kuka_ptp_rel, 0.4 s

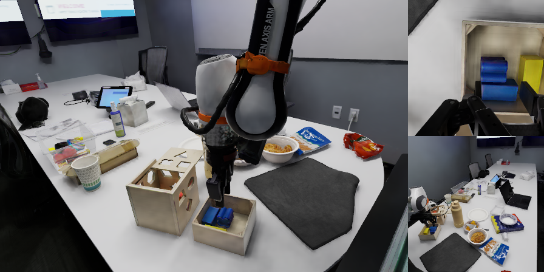R joints 23 28 2 -141 -7 170 6, 416 209 92, 0 0 -100, -42 91 0, 50. Camera 68 550 495, 69 -59 -42, -68 -73 -9

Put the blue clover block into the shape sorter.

PTP_REL {A1 0.92, A2 6.68, A3 -1.06, A4 2.11, A5 -0.59, A6 4.60, A7 0.44}
GRIP(50.5)
